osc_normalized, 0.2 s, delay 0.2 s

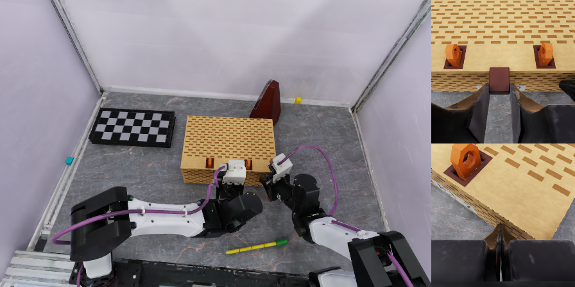R 318 -147 90, 74 58 -34, 62 -79 0, 0. L 287 -34 145, 97 4 -25, 4 -100 0, 26. Camera -83 -12 884, 55 3 -83, 8 -100 2

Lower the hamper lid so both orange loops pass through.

[-0.020, -0.005, -0.012, -0.011, 0.005, -0.013, 0.08, -0.014, 0.000, 0.011, -0.002, -0.008, -0.002, -0.14]
